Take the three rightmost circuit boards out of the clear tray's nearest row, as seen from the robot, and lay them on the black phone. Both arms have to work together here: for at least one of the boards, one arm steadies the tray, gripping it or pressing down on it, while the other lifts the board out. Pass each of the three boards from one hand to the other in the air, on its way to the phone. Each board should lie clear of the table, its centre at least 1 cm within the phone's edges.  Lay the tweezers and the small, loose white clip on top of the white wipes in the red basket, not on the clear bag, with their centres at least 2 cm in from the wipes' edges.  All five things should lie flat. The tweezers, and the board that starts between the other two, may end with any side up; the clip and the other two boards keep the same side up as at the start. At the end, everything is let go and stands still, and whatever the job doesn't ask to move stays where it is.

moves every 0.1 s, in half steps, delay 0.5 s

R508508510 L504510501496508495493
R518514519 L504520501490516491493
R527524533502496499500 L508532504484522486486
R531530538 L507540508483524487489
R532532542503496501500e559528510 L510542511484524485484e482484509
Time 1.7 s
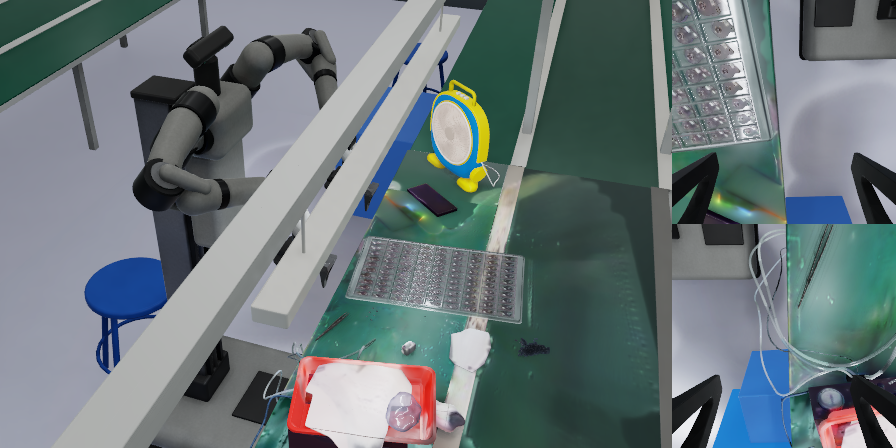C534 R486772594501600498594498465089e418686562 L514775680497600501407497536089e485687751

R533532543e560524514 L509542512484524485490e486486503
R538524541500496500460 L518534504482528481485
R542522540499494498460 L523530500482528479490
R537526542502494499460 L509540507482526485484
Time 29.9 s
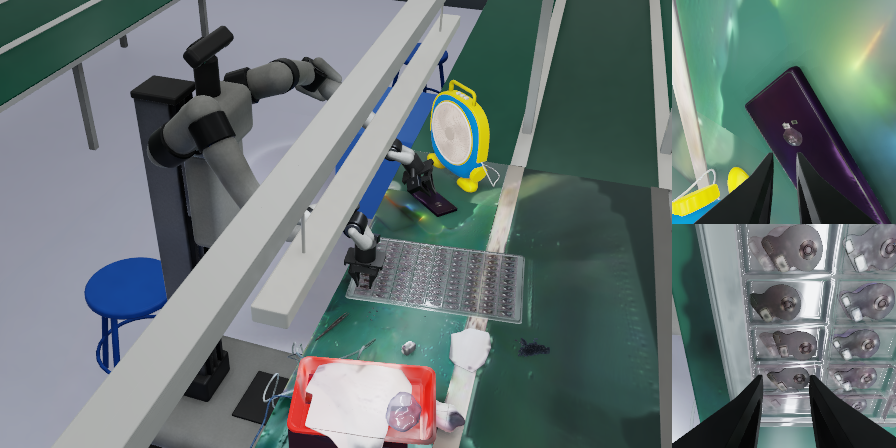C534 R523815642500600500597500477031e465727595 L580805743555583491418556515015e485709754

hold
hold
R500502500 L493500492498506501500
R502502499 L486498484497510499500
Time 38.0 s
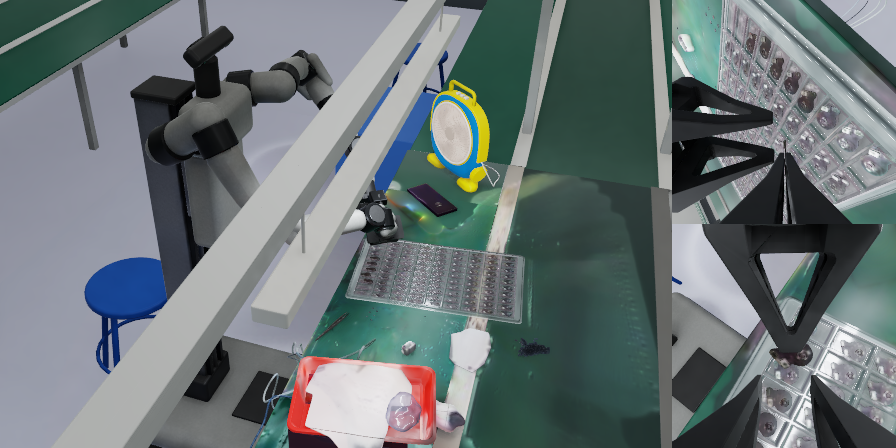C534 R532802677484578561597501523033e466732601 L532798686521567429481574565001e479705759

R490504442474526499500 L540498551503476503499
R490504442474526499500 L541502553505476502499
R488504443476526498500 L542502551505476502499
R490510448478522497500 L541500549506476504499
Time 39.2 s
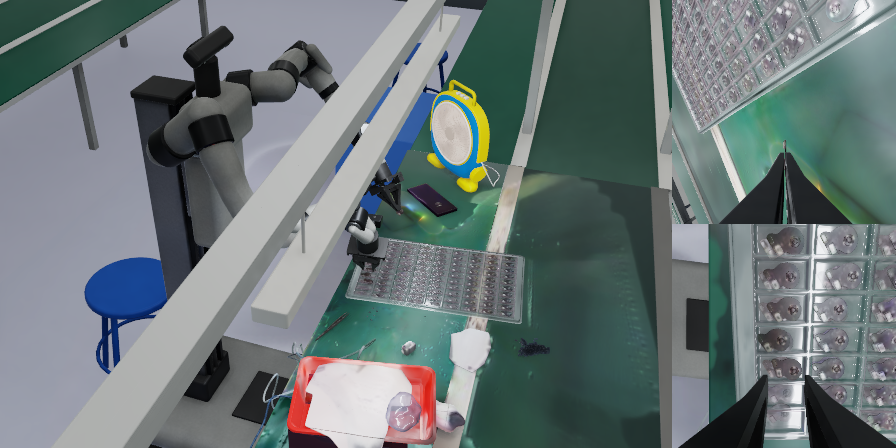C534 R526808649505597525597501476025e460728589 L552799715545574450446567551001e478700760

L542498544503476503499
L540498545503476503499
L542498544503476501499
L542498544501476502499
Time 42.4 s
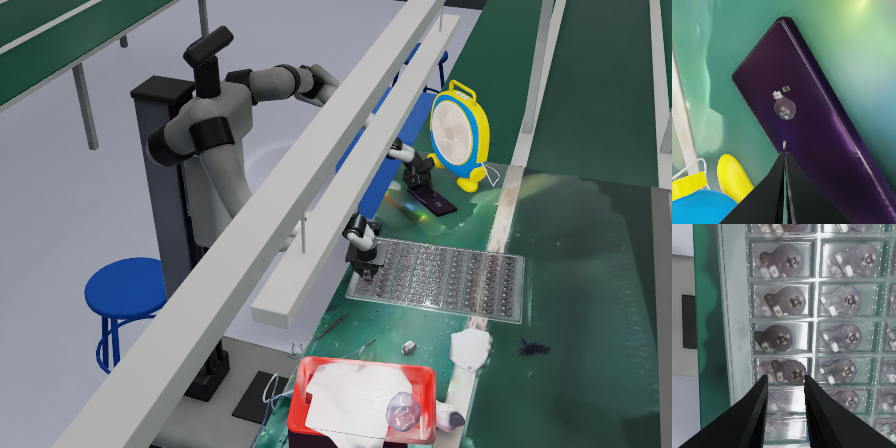C534 R525811649506597524597500476025e459730590 L581808751556583491419556515001e483715755

R500506500 L500510500
R498510501 L497514499
R499512503 L497514499
R499512503 L499508498500500500514
R501510502 L500502500500498500508
R499504503 L500500500499498498512
L500500500499500498507
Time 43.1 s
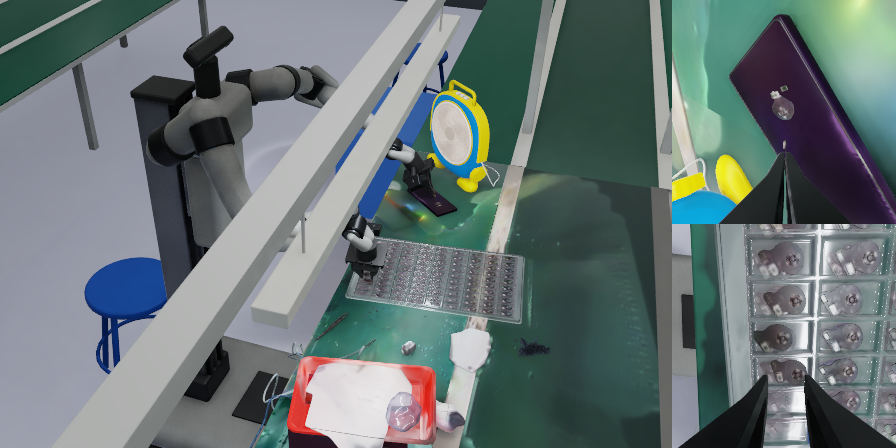C534 R525812648506597524597500476025e459730590 L581809752556583491419556515001e483716754

R503498501500500500508 L500500500500500500504
R504500501500500500508
R504500501500500500505 L498496501
R503500497 L491496503
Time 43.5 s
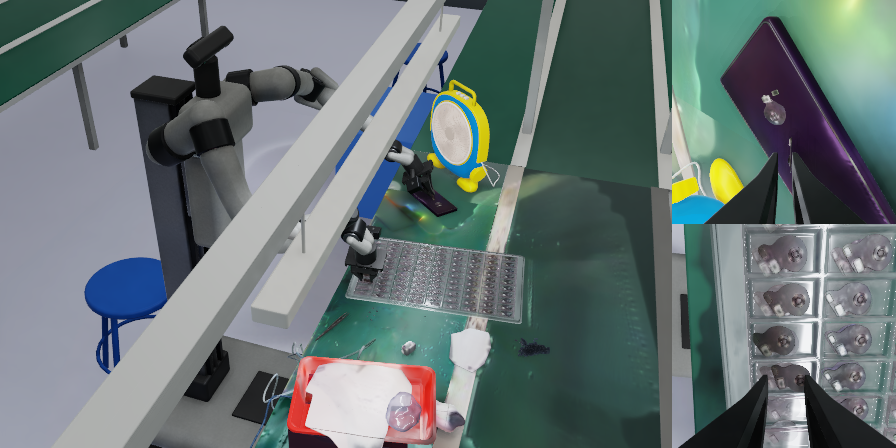C534 R525815648506597523597500476025e459731590 L581810752555583491418556515013e483717754

L484488504
R503500497 L480484509
R503500497 L486484509
L492486507
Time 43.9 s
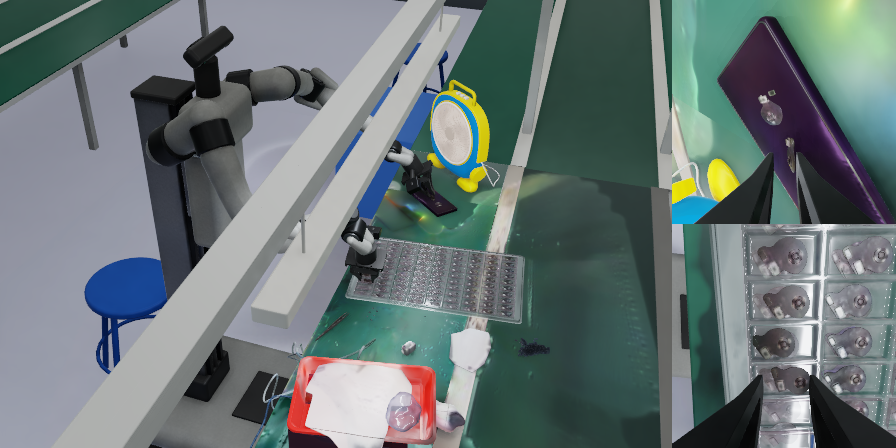C534 R525815649506597523597500476031e459731591 L580811751555583491418556515015e483717754

L495486504
L496488501
L499486504
L497488503
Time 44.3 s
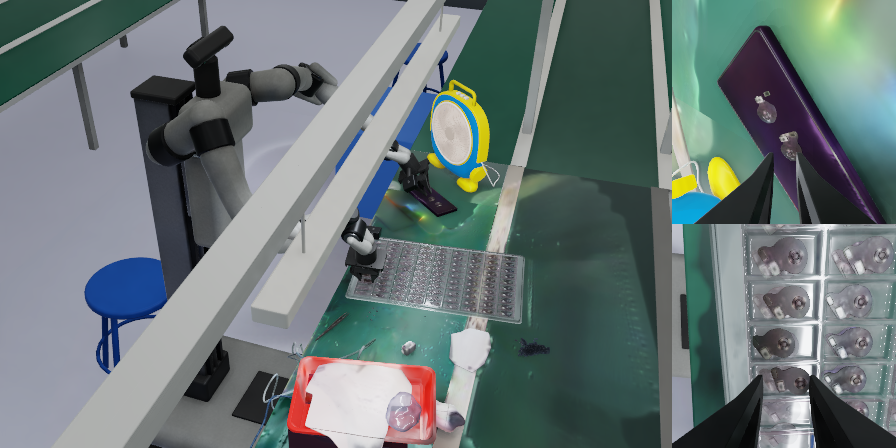C534 R525815649505597524597500476031e459731591 L577808751555583491418556515015e482713756

L499488503
L499486503
L501486502
L503490501
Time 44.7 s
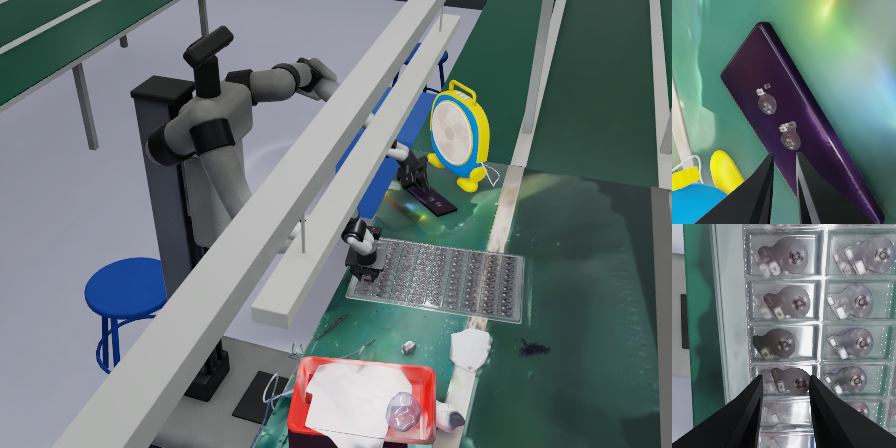C534 R525815649505597524597501476031e459731591 L576807752554583491418555515015e481710757

L504494501
L502496499
L502496499
L502496499
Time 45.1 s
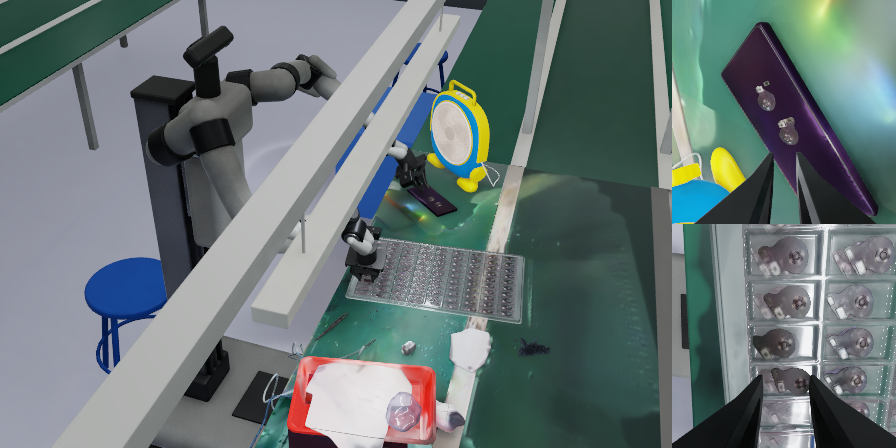C534 R525815649505597524597501476031e459731591 L575805752554583491418555515015e481709758

hold
hold
hold
hold
hold
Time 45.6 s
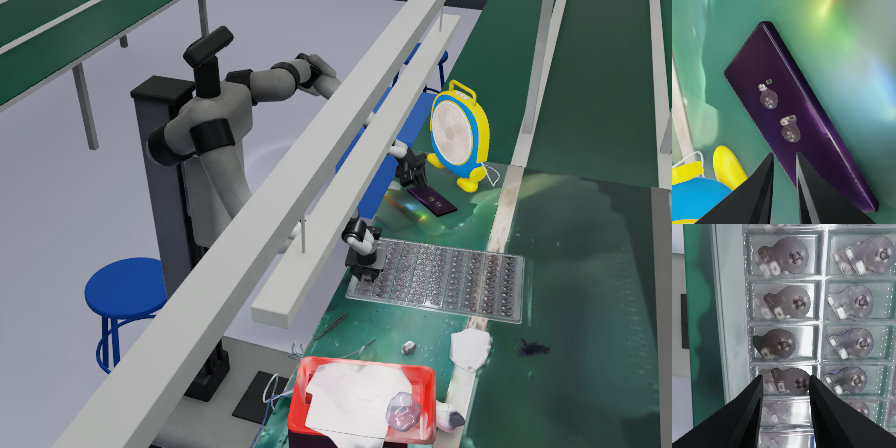C534 R525815649505597524597501476031e459731591 L575804752555583491418555515015e481708758

R499502498 L491498488499506498500
R499504498 L482496475497512497500
R499506498 L474496463497518497500
R501508497 L467496457497524497500
R499506498497500499500 L462498454497526497500
R501506497494500500500 L463498456497524497500
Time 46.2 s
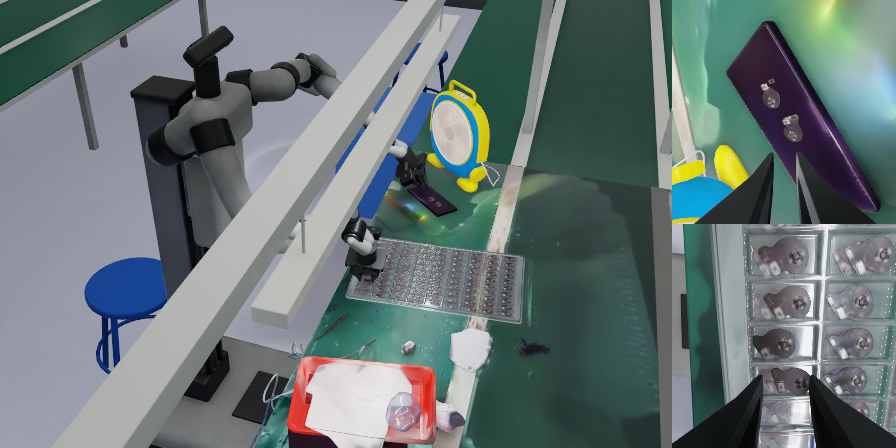C534 R525815649505597524597501476031e459731591 L575804751556583490419556516015e481707758

R503504497488500502500 L465496455497524497500
R504504499484500502500 L464494453497526497500
R504504499481502500500 L462496454499526496500
R502504499480500503500 L462496454499526496500
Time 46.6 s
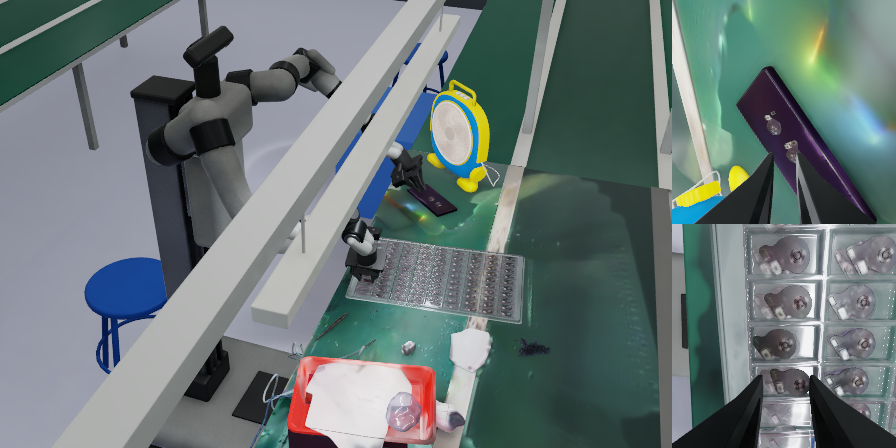C534 R525815649505597524597501477031e460731592 L570802743556580480424560525015e480704759

R502504499480500503500 L461498452497526499500
R502504499484500502500 L463498456497524499500
R501502502490500502500 L475500473497514499500
L477500478497512499500
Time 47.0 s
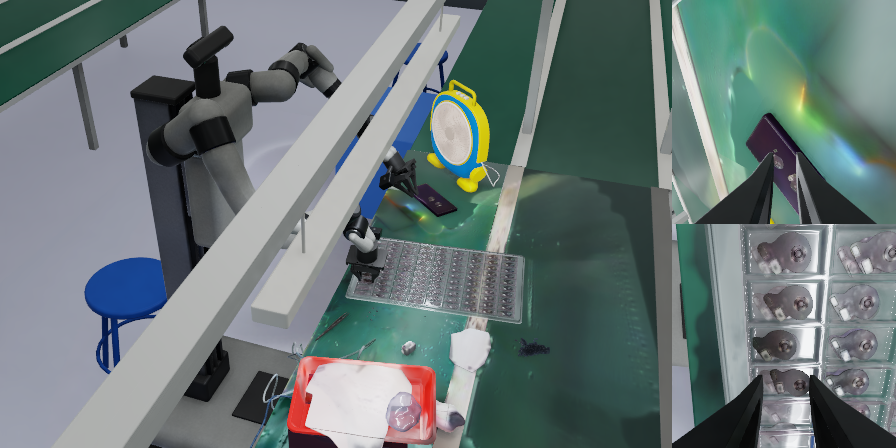C534 R525815649503599514597501476031e463730595 L563800733555578469431563536015e479701760

R502504499496500499500 L478500476499514498500
L478500474498516501500
L480502480498512501500
L488502490500508500500
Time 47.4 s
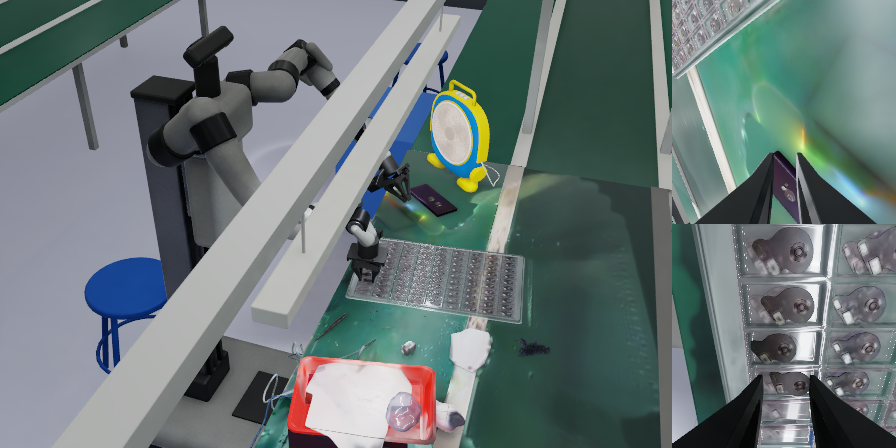C534 R525816649500600503597501476031e467728600 L558799725551576460438565544015e478699760

L488502491500506500500
L488502490500506500500
L485504488500508500500
L488504491500508500500
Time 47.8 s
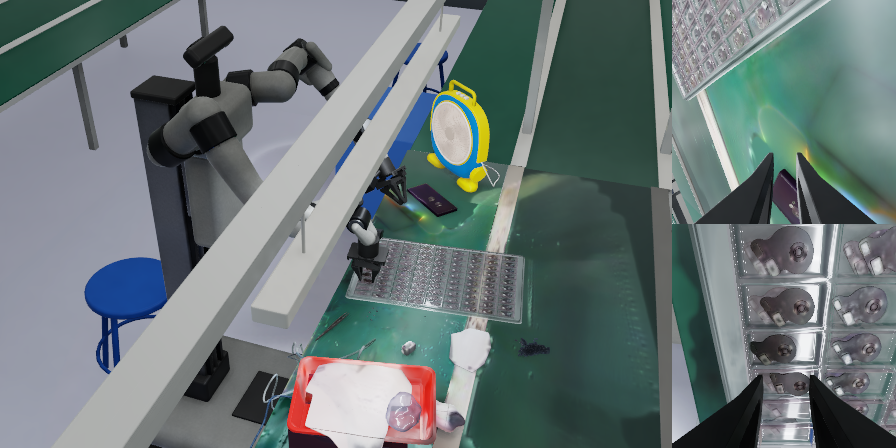C534 R525816649499600501597501475031e467728601 L554798720548575454443566548015e478698761

L488502491500506500500
L488502491500506500500
L488502491
R500502500497498499494 L494504496
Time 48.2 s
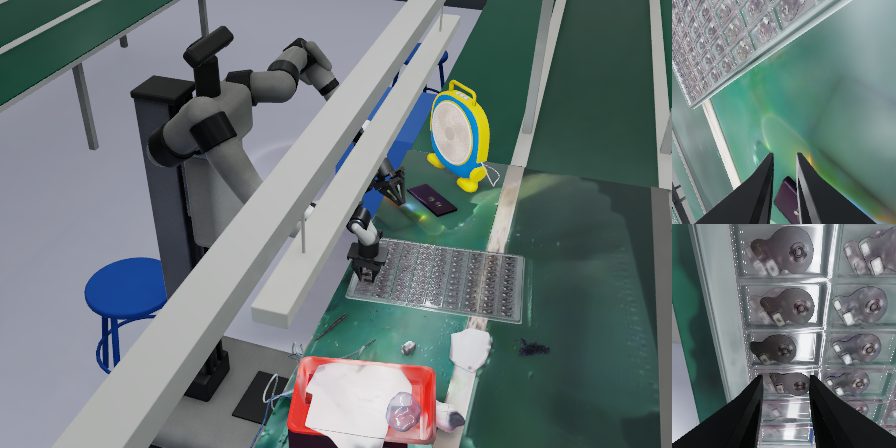C534 R525816649499600501597501475031e467728601 L553798718547574453445567550015e478698761

R500502500497498499494 L495504498
R498502501500500500490 L496504499
R496502501500500500493 L496504499
R497500503500500500495 L496504499
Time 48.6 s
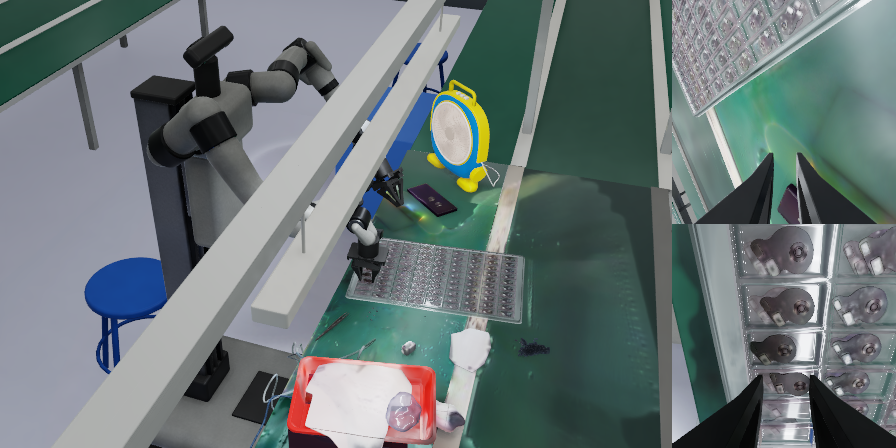C534 R525816649499600501597501475031e468728601 L552798717547574451446567551015e478698761

R497500503500500500495 L496504499
R497500503 L497504499
R497500503500500500506
R497500503
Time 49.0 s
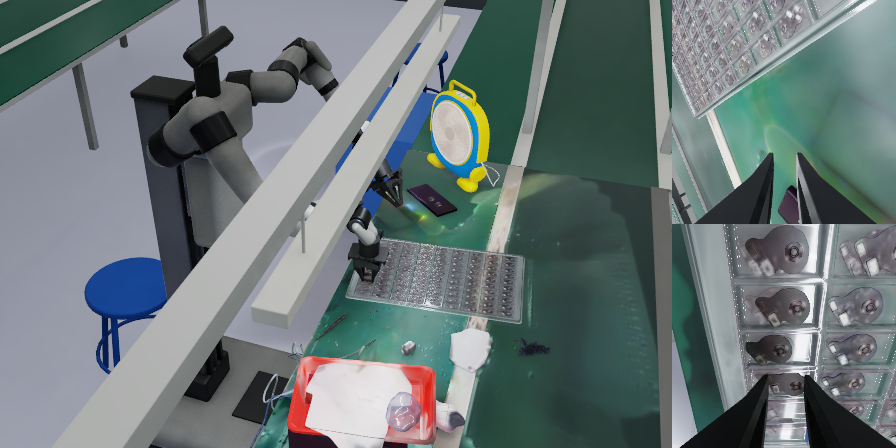C534 R526816649500600500597500476024e468728602 L552798717546574451446567551015e478698761

R497500503
R497502503
R497502503
R496496501 L490498489499508498500
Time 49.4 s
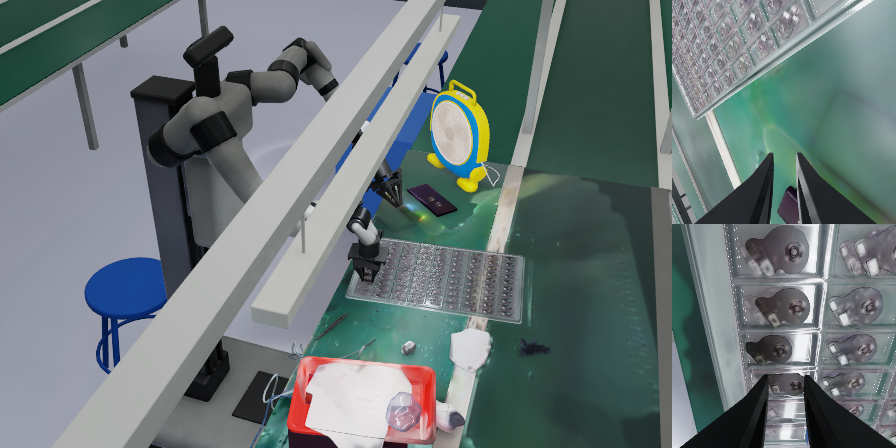C534 R526816649501600500597499476024e468728601 L551798717546574451447567552015e478698761

R496492501 L480496475497514497500
R496482501 L472492457495520498500
R498474501 L465492451495524498500
R502472499 L465490449494524496500
R499476498 L465490451494524496500
R498474507505496502500 L463492450495524498500
R500468513511494502500 L463492450495524498500
R505474526520488501500 L462490448494524496500
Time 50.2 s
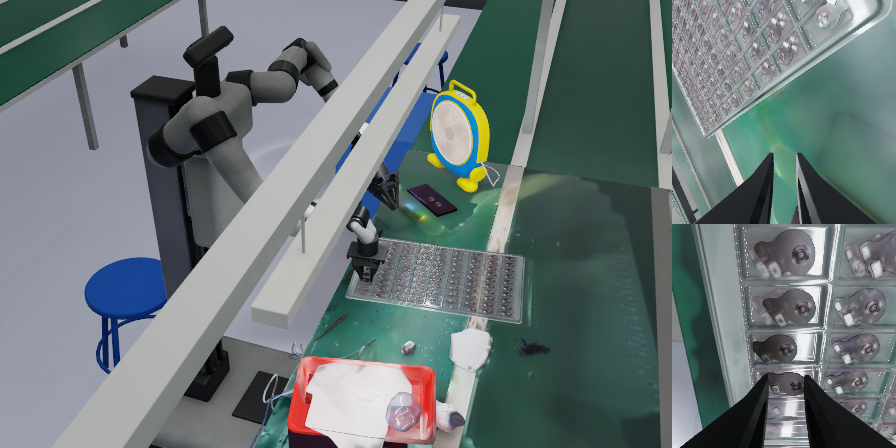C534 R526813649501600500597499476024e468727601 L546798710541572444456569557015e478698761

R510482533524484502500 L463490445492524496500
R509488537526484501500 L463492445492524496500
R509490542529482502500 L466492446494524496500
R505492543530480502500 L477500453495516498500
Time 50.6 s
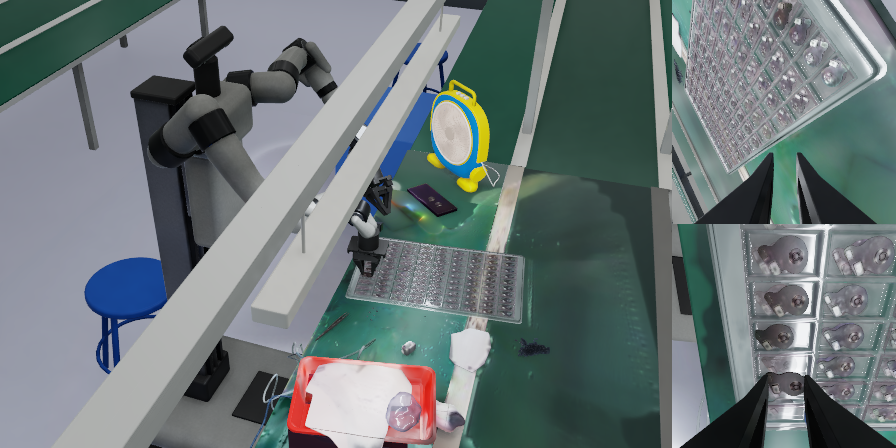C534 R525809651500600503598500479024e468725599 L540796701532570437468571563015e478698761

R504494541529482502500 L490508461496508499500
R505498537527484505500 L498508477
R505496538529482504500 L499504492
R505494543529482502500
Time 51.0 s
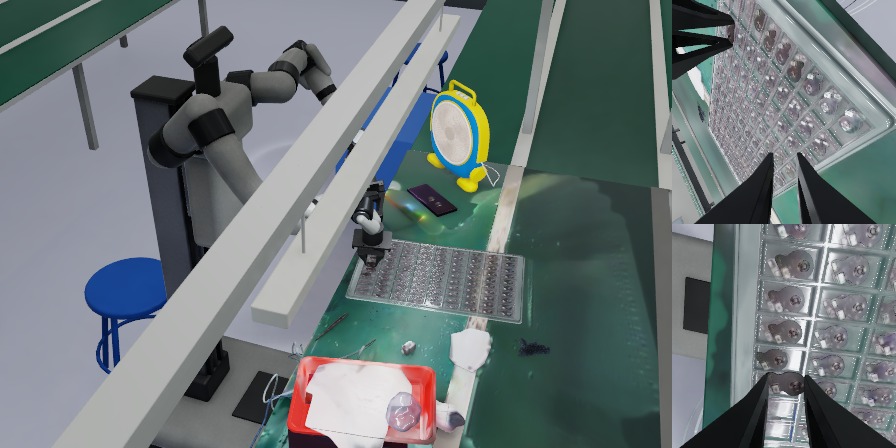C534 R529805658500598522600502492024e467725596 L532795691523568430481574565015e478700760

R506490547530482502500
R506490547529482502500
R505492538524484502500
R501492533518488502500
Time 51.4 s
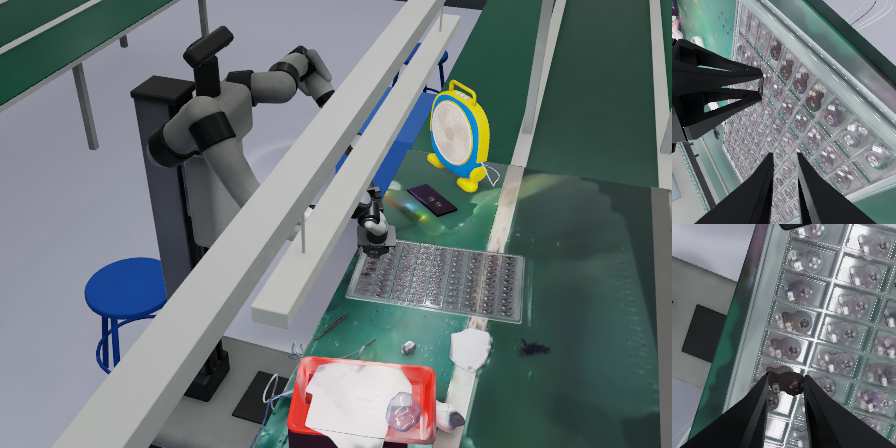C534 R530805666494591541600503506024e466727596 L531796685520565427484576563015e478703760

R501490527511492502500
R500488523509492501500
R500488519508494499500
R501490515506496500500
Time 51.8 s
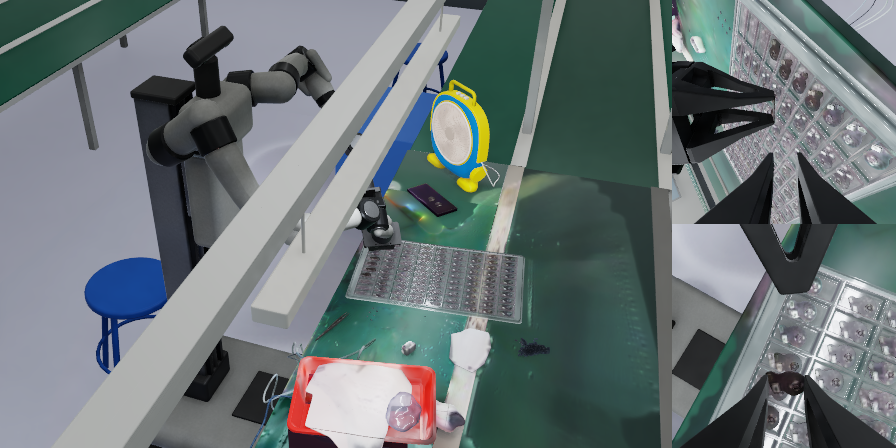C534 R532804675487581557598501520024e466731599 L531796686520565427484576563015e478703760

R500494513
R501494508503498501500
R499492509
R499490509
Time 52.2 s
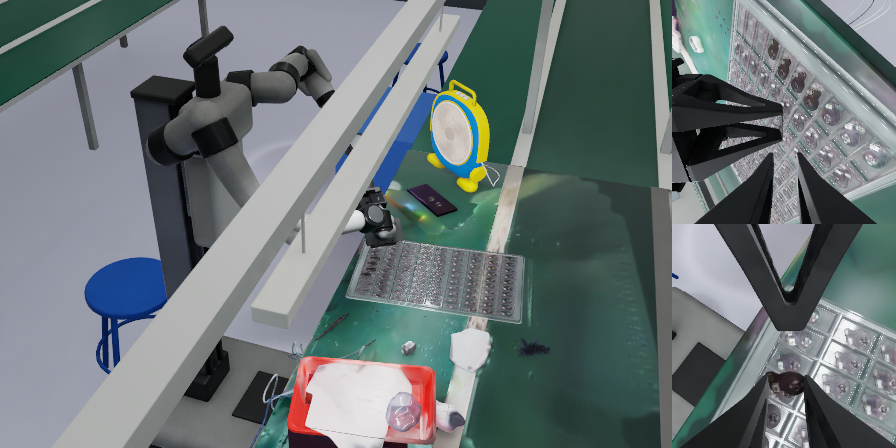C534 R532802679485577562597500524024e467732602 L531796686520566427484576564015e478703760

R498490511
R499490509
R501490508 Le494506506
R499492504 Le494506506
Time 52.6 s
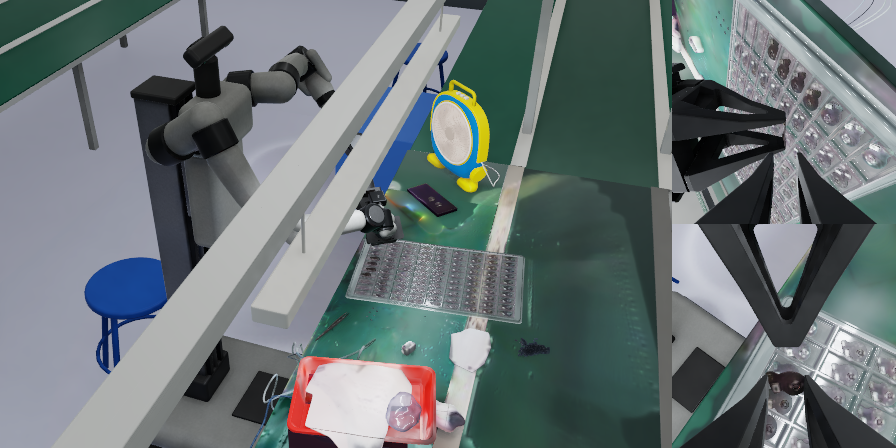C534 R532802680484576563597500525024e467733603 L531796686520566427484576564015e478703760

R499494504 L487504498
R499494504 L492504501
R499494504 L508494499
R499494504 L508492499
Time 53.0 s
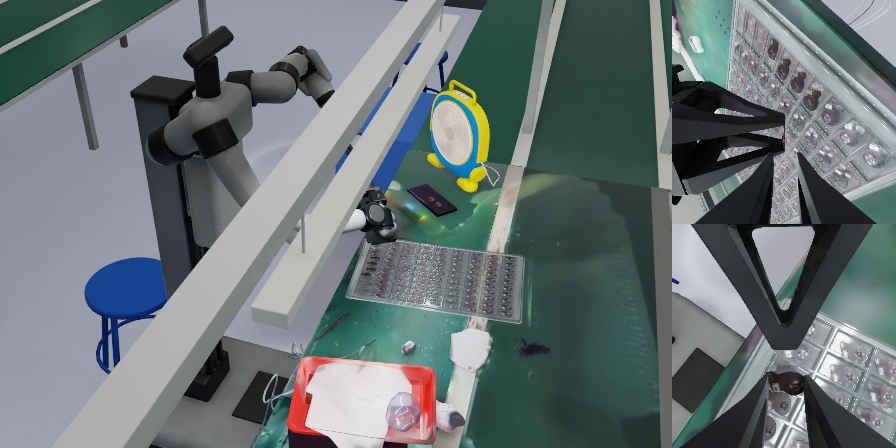C534 R532801680484576563597500525024e467733603 L532796686521565427485576564015e478704760

R499496503
hold
hold
hold
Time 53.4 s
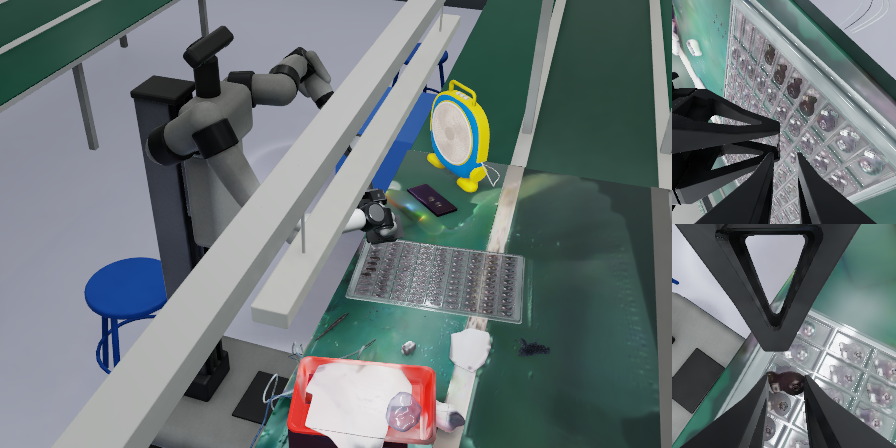C534 R532801681484576563597500525024e467733603 L531796686520565427484576564015e478705761

hold
hold
hold
L502506495
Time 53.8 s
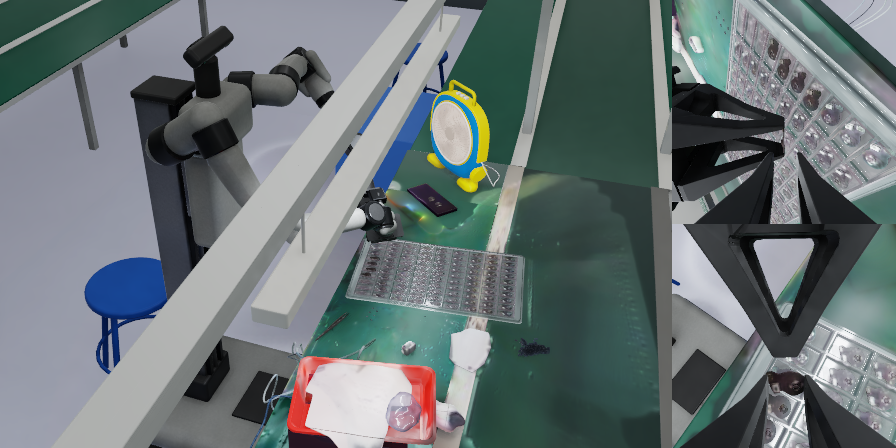C534 R532800681484576563597500525024e467733603 L531796686520565427484576563015e478705761

L504510488
L505514483
L504518482
L503516486500500500495
L502512489500500500495
L502508495502500499494
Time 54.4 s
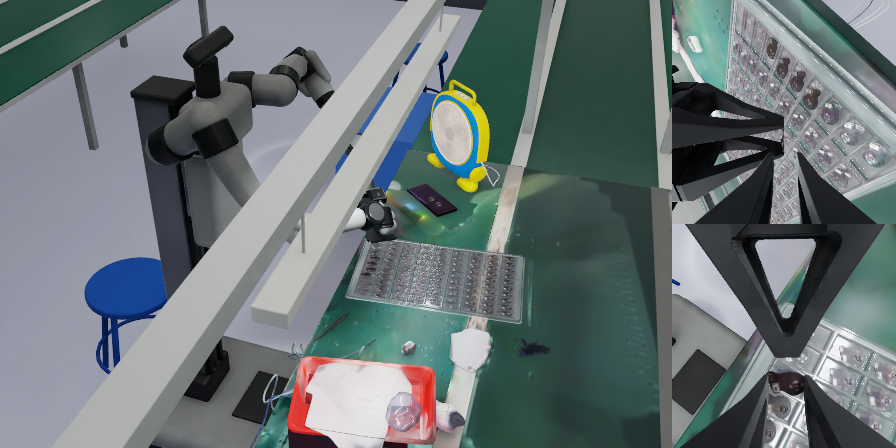C534 R532800681484576563597500525024e467733603 L531796685520566427484575564015e478706761

L502506499
L503504501502500499493
L502504499
L504502499
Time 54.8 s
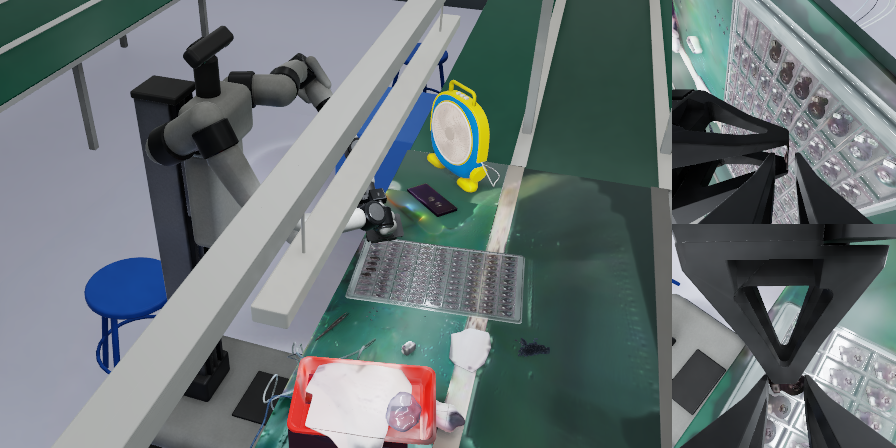C534 R532800681484576563597500525024e467733603 L532799681520565427483576563010e478709760

L504502499
R500500500502498499514
R501500502502498499509
hold
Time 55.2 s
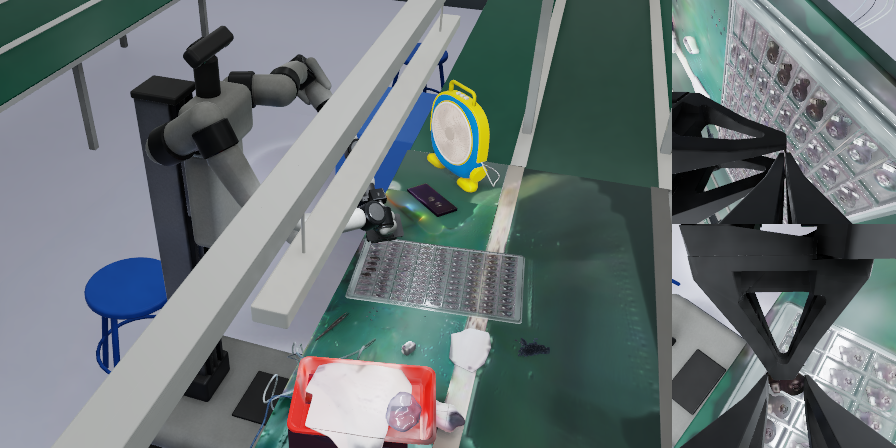C534 R532800681484576563597500525024e467733603 L532799681520566428483575564001e478710760

hold
R503506490 L498496507
R503508484 L496490512
R500512470498506501500 L501484525500496500499
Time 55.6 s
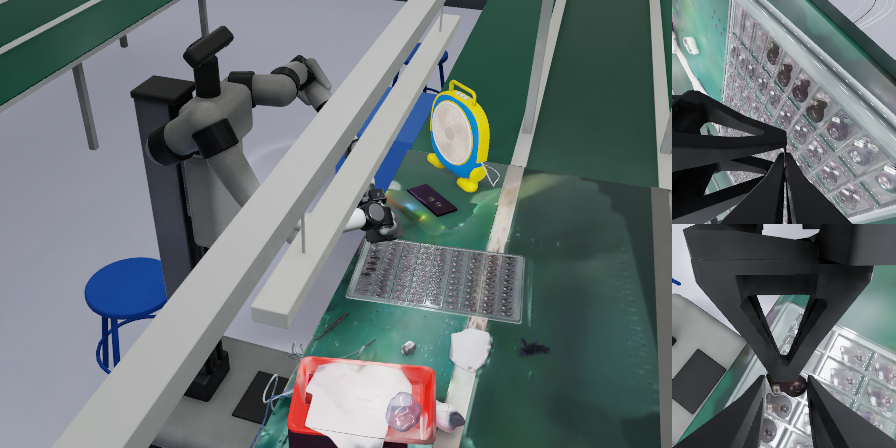C534 R532800681483576563597500526033e467733603 L532800681520566428483575564001e478710760

R495514457496510501500 L507478536498494501499
R488514443494516502500 L518484544499486503499
R483508442492518501500 L527492550501480504499
R477506442492518501500 L530498553503478503499
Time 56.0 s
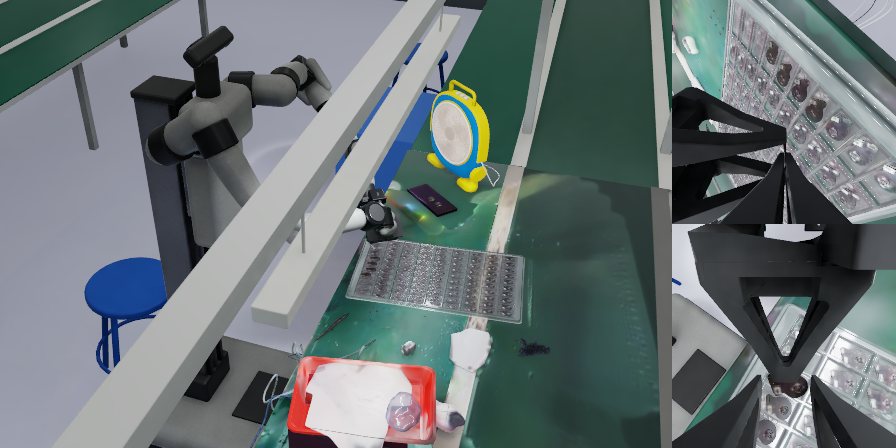C534 R532800681483576563597500526033e466733602 L532800682520567429483574565001e478709760

R480502439492520501500 L532498552503478503499
R479504437490520502500 L534498552503476501499
R478506440490520502500 L532498552503476501499
R479504442492520501500 L530500553501478504499
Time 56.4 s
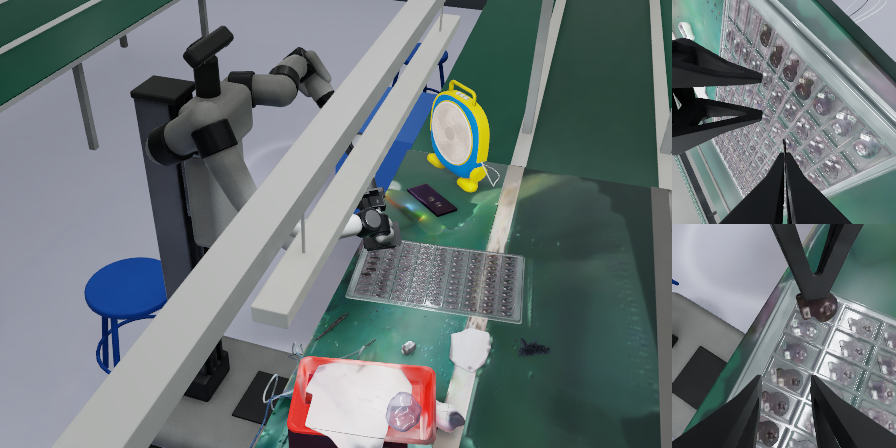C534 R529803672487577562598502517033e463732596 L534798690525568431476573564001e477704761

R480504439492518501500 L534498554501478504499
R479506437492518501500 L534498554503478503499
R478504440492520501500 L534498552503478503499
R477504442492520501500 L534498554503476503499
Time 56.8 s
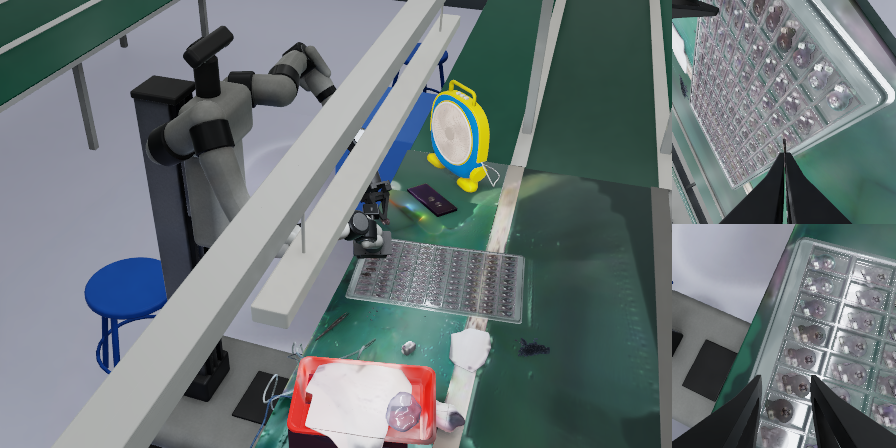C534 R525803660496581558600504502033e455730585 L541798702534571438463571561001e477701761

R477504442492520501500 L532500554505476502499
R477504442492520501500 L532498554505478502499
R475504443491520503500 L532500554503478503499
R475506443491520503500 L533500556503478503499
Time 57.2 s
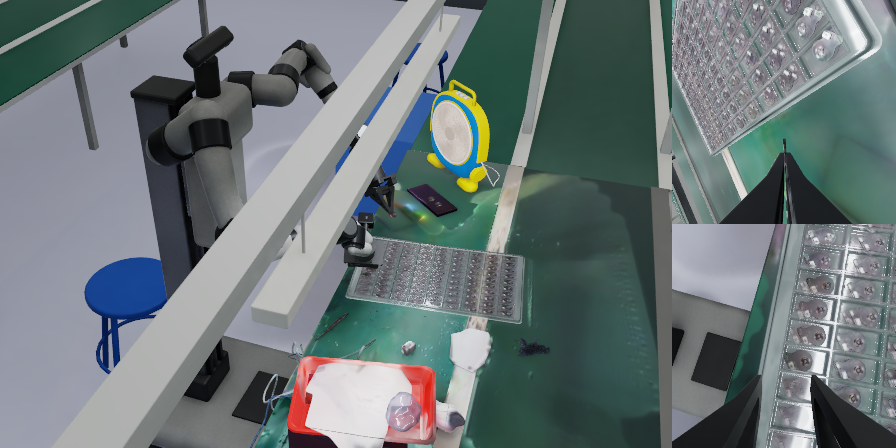C534 R521803650502584555599504490033e450727579 L546799711540572444454569556001e477699761

R475506443492518501500 L534498554503476503499
R473506444492518501500 L534498552503476503499
R474506441492520503500 L534498552503478503499
R475504443492520503500 L534500552503478503499
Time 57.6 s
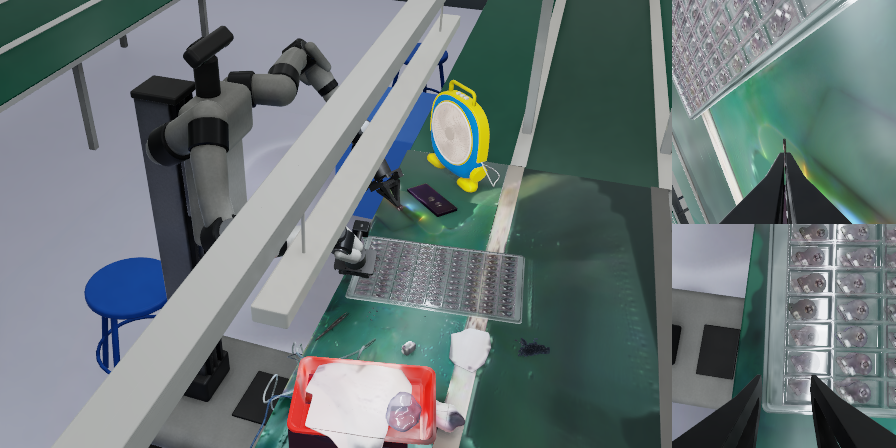C534 R517803639508587549597504477033e443724573 L552800721546575453444566549001e477698761

R476502441492520501500 L535500549503478503499
R477502442492520501500 L534500547503478503499
R477504442492520501500 L532498548503476501499
R477504442492520501500 L532498548503476501499
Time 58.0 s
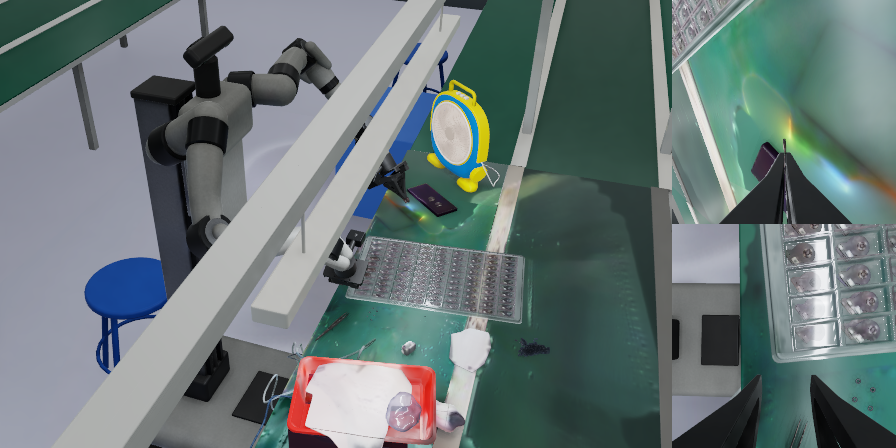C534 R511804628512589543593504465033e437721569 L558800733551578463435563542001e478699761

R474504441492520501500 L532500548503478503499
R475504443492518501500 L532500548503478503499
R476506445492518503500 L532500548501476504499
R486504467494512502500 L520500527501486502499
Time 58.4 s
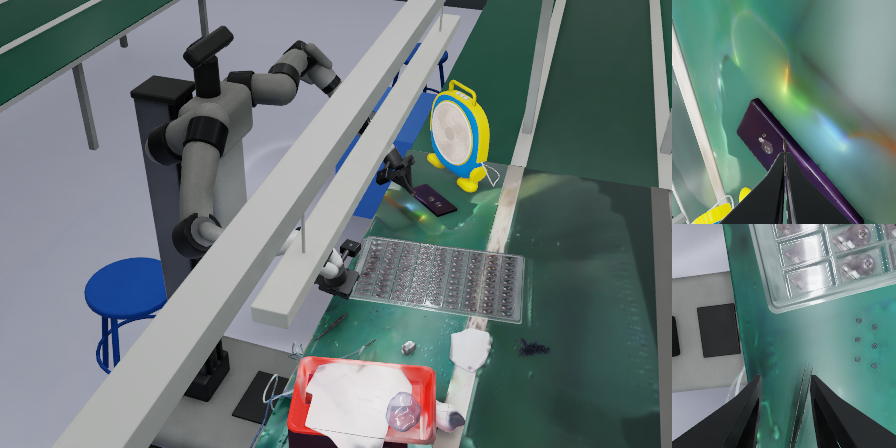C534 R507804617517592536588503452033e430717565 L564800743554580474427560533001e478700761

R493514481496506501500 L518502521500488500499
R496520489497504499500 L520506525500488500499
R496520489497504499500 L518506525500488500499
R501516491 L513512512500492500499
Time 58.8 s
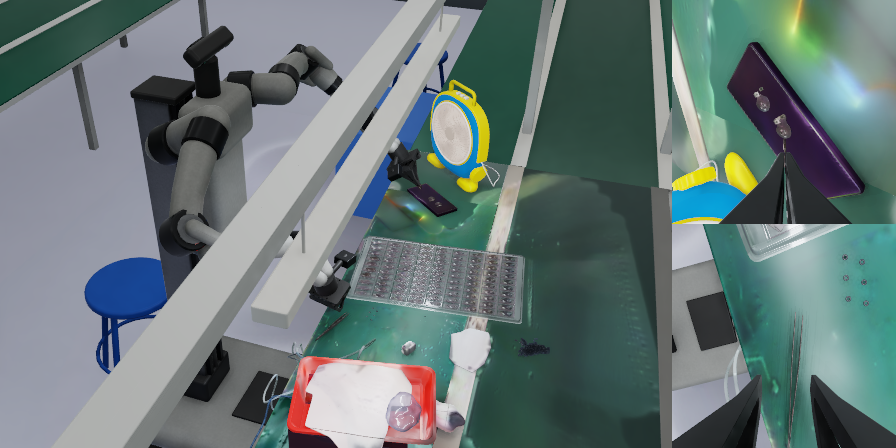C534 R502805607520593529581501441033e426715563 L570801754555582485421557523001e479703760

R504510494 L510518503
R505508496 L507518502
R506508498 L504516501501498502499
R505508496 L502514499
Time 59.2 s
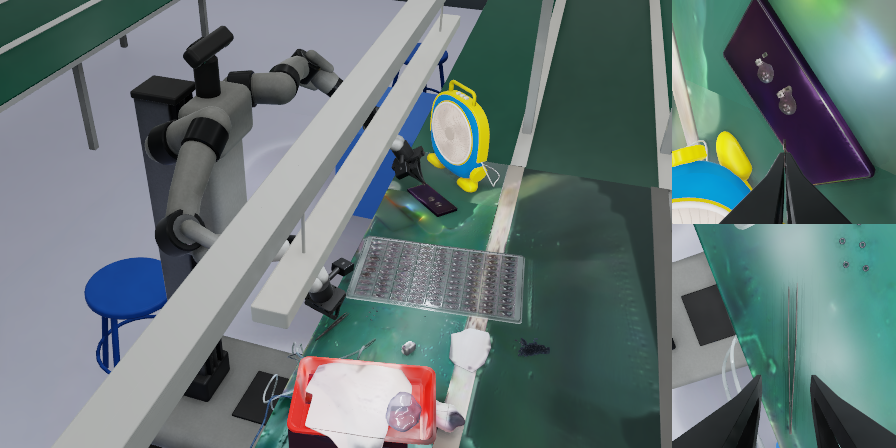C534 R500808604520594527579501438033e424715563 L574802759556582490419557517001e479707760

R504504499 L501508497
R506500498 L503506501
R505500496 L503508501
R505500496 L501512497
